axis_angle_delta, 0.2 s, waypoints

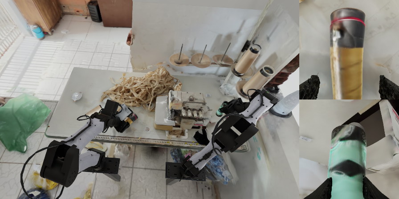R 312 -416 160, 39 42 -82, -71 70 2, 28. L 234 126 49, 35 -35 -87, -67 -74 3, 68. Camera -138 -25 926, 53 1 -85, 7 -100 3

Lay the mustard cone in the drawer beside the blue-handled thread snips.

right position: 0.0 0.1 0.0; rotation: 0.39 0.43 -0.81 0.3; gripper: 0.0
left position: 0.8 -0.2 -2.8; rotation: 0.71 -0.41 0.58 1.8; gripper: 6.8
